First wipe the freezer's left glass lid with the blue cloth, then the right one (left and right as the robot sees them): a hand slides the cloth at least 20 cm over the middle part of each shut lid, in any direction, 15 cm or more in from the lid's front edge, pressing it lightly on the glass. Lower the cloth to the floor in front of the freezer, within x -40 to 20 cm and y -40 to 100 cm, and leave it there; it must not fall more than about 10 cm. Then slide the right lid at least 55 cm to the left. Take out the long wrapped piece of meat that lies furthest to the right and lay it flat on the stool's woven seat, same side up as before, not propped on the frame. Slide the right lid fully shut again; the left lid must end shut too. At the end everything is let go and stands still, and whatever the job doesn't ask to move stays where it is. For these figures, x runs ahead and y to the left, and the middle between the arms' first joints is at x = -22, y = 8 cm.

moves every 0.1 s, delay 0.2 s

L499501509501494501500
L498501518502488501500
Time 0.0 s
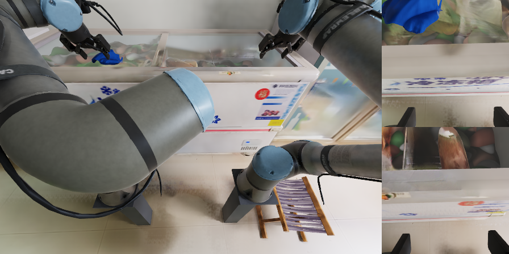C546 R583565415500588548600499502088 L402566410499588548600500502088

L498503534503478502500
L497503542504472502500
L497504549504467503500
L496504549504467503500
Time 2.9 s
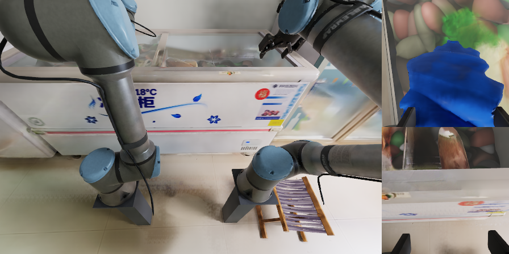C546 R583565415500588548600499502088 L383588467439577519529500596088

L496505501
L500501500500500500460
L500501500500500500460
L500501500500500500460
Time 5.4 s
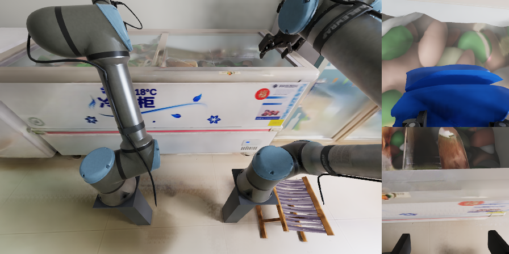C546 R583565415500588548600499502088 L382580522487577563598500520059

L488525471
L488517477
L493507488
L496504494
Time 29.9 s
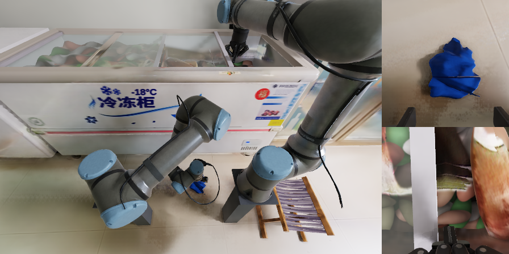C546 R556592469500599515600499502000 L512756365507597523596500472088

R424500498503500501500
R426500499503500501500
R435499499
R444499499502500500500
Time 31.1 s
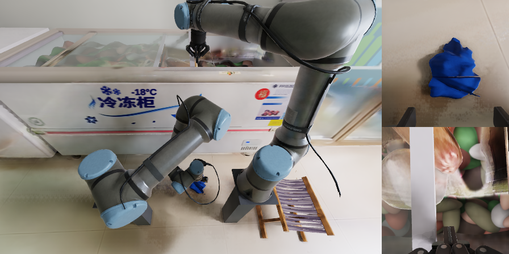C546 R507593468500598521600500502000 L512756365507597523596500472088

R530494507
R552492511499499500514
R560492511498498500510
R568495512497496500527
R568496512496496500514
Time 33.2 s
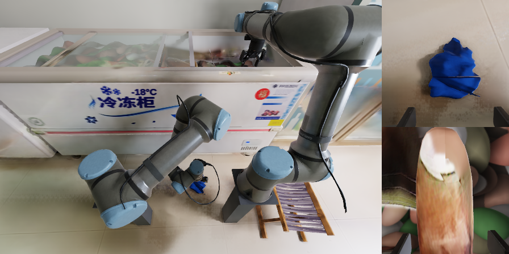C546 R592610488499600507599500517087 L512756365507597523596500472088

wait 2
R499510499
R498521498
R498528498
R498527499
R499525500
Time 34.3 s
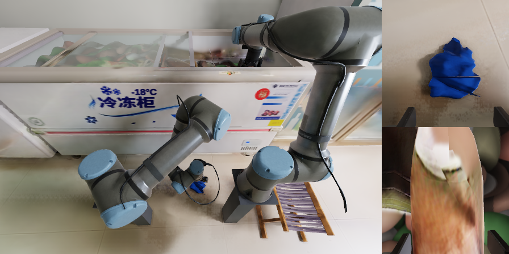C546 R591624487499600507599500517087 L512756365507597523596500472088

R500530500
R500520500
R500509500
R500500500500500500460
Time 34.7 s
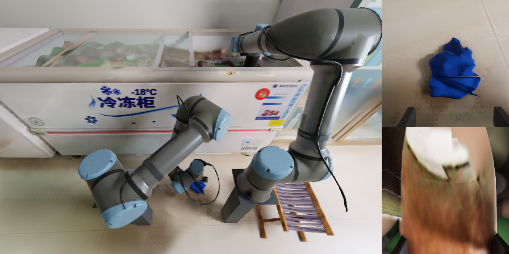C546 R591634487499600507599500517087 L512756365507597523596500472088

R500501500500500500460
R500500500500500500460
R500500500500500500460
R500500500500500500460
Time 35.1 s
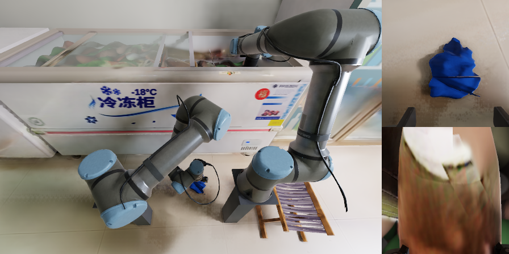C546 R591635487499600507599500517075 L512756365507597523596500472088

R500500500500500500460
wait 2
R500489506
R501478512
R500468526
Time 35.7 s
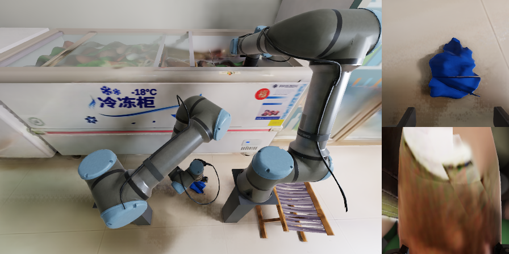C546 R591635487499600507599500517075 L512756365507597523596500472088

R500467533
R499456533
R500446526
R500432514
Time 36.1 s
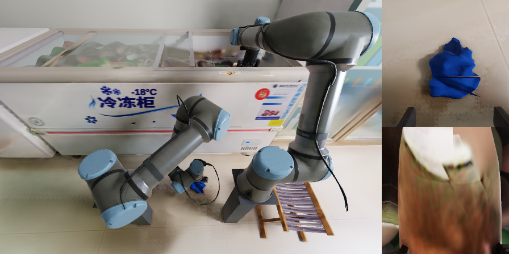C546 R591625495499600507599500517075 L512756365507597523596500472088

R501427506
R500423500
R500420500
R500420499
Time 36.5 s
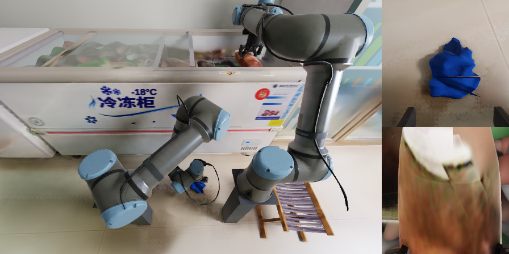C546 R591603500499600506599500517075 L512756365507597523596500472088

R501423498
R507432481500502500490
R514441464
R522464441500504500490
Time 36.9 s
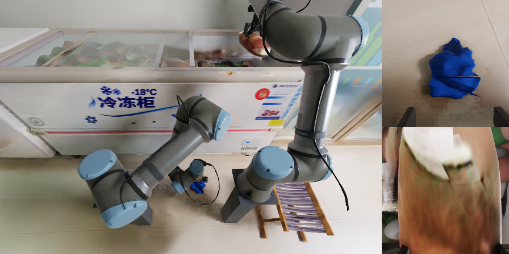C546 R591575499499600507599500517075 L512756365507597523596500472088

R526478433501503500490
R528493426501504500490
R528494428501504500490
R527496427501504500490
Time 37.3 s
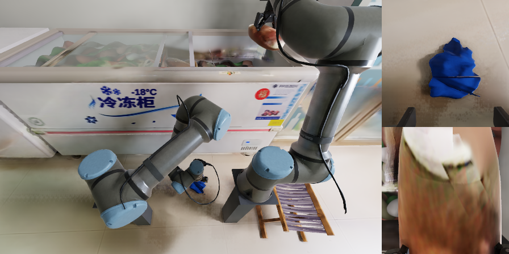C546 R599564479499600506599500513075 L512756365507597523596500472088

R527495427501504500490
R527495427501504500490
R527495427501504500490
R527495427501504500490
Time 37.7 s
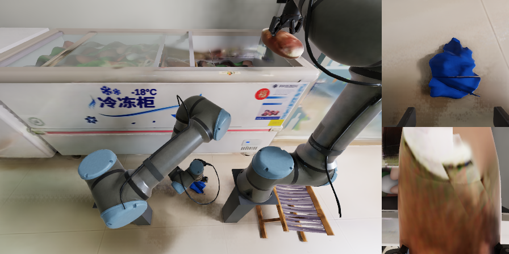C546 R609563453500600506600500508075 L512756365507597523596500472088

R527496427501504500490
R528496427501504500490
R528496426501504500490
R527496426501504500490
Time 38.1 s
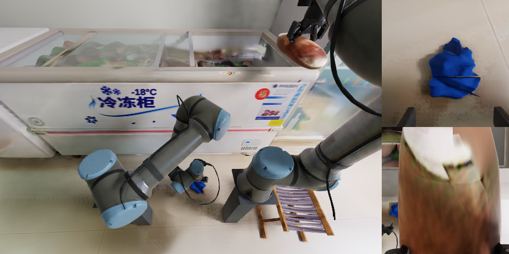C546 R618562427500600507600500503075 L512756365507597523596500472088

R526496427500504500490
R527499427500504500490
R527500427500504500490
R526513429501503500490
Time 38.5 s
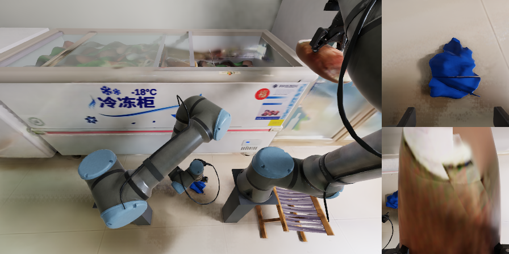C546 R628561400500600507600500498075 L512756365507597523596500472088

R524523432501503500490
R521544443
R518553453
R513565464
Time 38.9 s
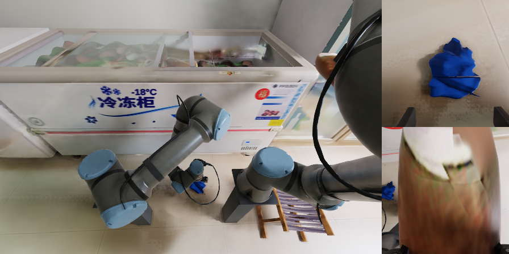C546 R638567375500600507600500494075 L512756365507597523596500472088

R512568469
R510570472
R511570472
R510570472
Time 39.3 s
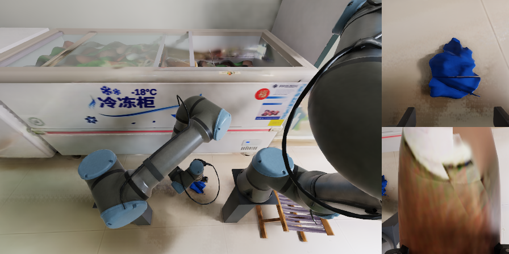C546 R643591362500600507600500493075 L512756365507597523596500472088

R510570473
R510571473
R511570473
R511571473
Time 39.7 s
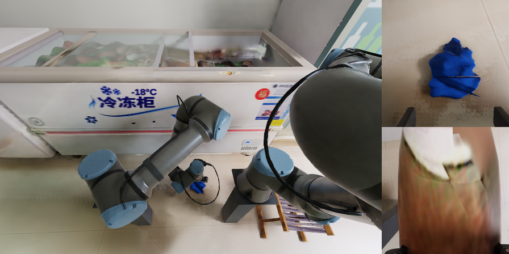C546 R646617352500600507600500493075 L512756365507597523596500472088

R511571473
R510571473
R510571473
R510570473
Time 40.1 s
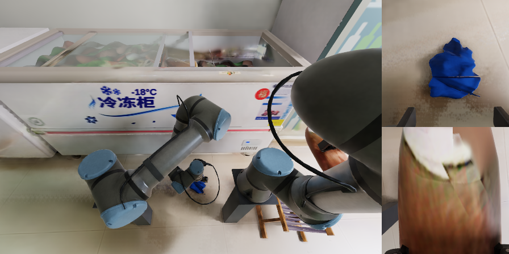C546 R650643342501600508600500493075 L512756365507597523596500472088

R510571474
R508570476
R506569480
R503567483
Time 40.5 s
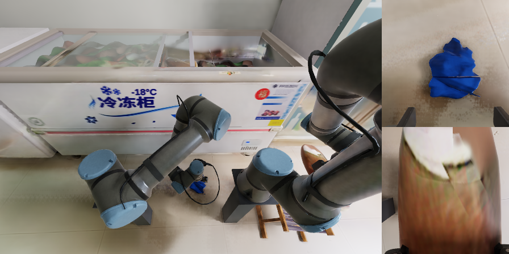C546 R654668332501600508600500493075 L512756365507597523596500472088

R502567486
R501559489
R501552491
R501530495
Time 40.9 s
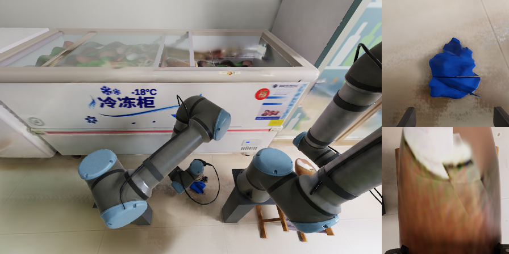C546 R655693326501600508600500493075 L512756365507597523596500472088

R501513498
R502499501
R502499501
hold
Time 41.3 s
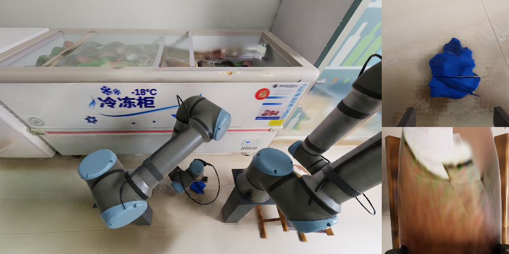C546 R655703324500600508600500493075 L512756365507597523596500472088

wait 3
R501511500
R502524499
R502535498
R503536498
R502533498
R502531499
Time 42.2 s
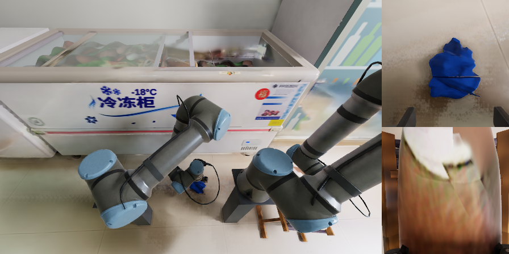C546 R656711324501600508600500493075 L512756365507597523596500472088

R500522499
R500516500
R499507499
R499504500
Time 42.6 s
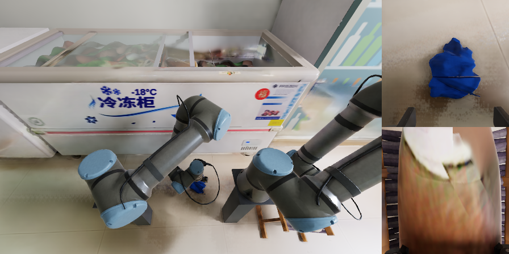C546 R657721324501600508600500493075 L512756365507597523596500472088

R499501499499501500514
R499501500499501500512
R499501499499500500512
R498501500500500500508
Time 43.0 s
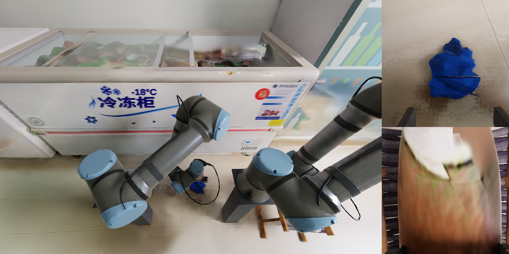C546 R657722324501600508600499493078 L512756365507597523596500472088

R498501499
hold
hold
hold
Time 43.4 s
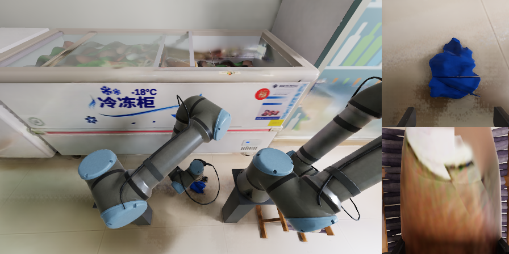C546 R657722324501600507600499492087 L512756365507597523596500472088

R500486500
R500472500
R501452500
R501444500
R500432504
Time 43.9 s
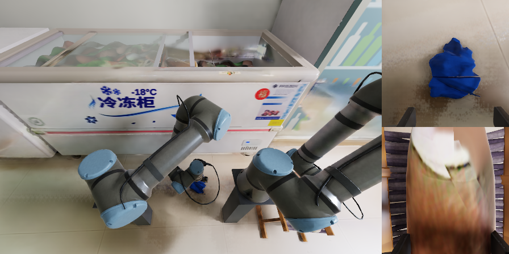C546 R656716323501600507600500492087 L512756365507597523596500472088

R499427508
R498425521500499500490
R498428530500499500490
R497430539500499500481
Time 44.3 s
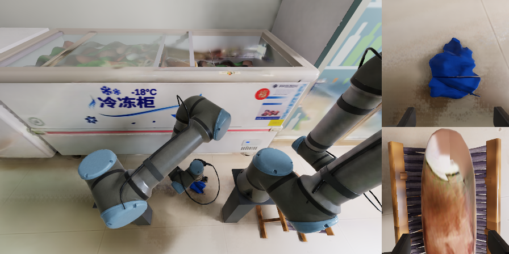C546 R656693325501600507600500492087 L512756365507597523596500472088

R497431540501500499490
R496431541501499499482
R496431540500499499491
R495430541500499500483
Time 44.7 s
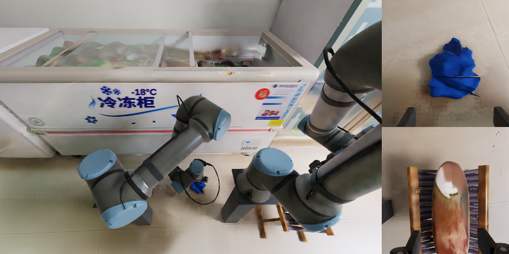C546 R654668338500600507600500493068 L512756365507597523596500472088

R495431540500500500491
R495431541501499500483
R496431541500499499491
R496431541500499499482
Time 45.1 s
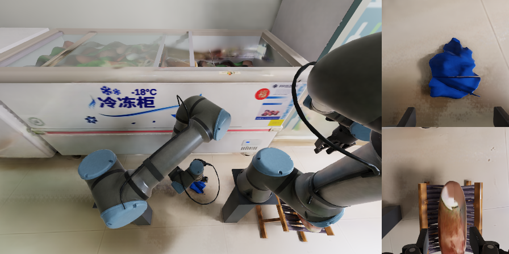C546 R652643352500600507600500494051 L512756365507597523596500472088

R495431540500500499491
R494431540501499500483
R494431540501499500491
R491433542501499500483
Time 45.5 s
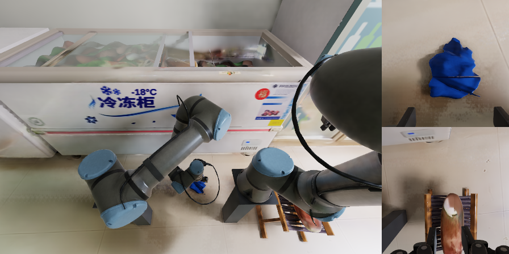C546 R651618367501600507600500495033 L512756365507597523596500472088

R488434543500500500491
R478439545500499499485
R472442545500499499492
R460451546501499499488
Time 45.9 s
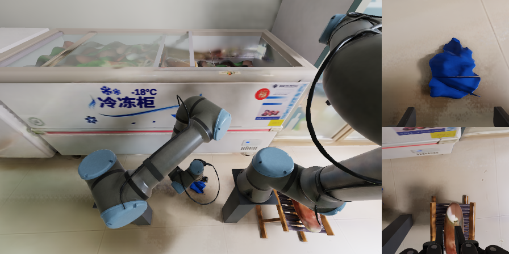C546 R647594382501600507600500496016 L512756365507597523596500472088

R454456546501499499495
R444468545502499498492
R439475543
R433486539502499498500
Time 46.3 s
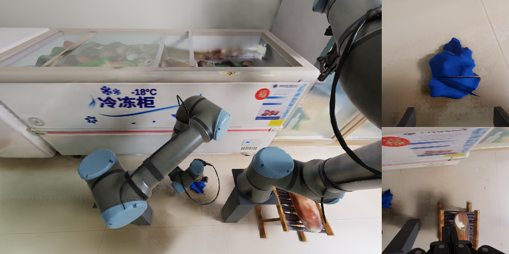C546 R632577398502600508600498497004 L512756365507597523596500472088

R431491537
R429497534502499498500
R429500534502499498500
R428501533502499497500
